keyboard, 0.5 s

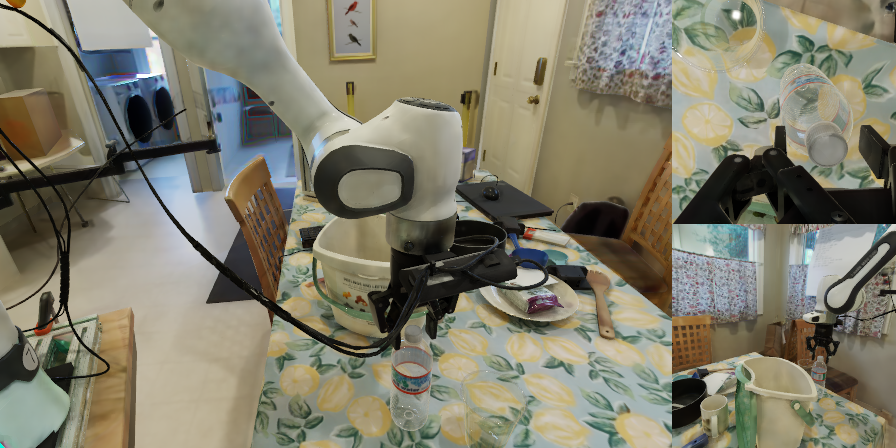R 98 414 441, 0 100 0, -95 1 -33, 54. Camera 598, -2 44 90, 100 5 0

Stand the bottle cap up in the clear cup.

> x44
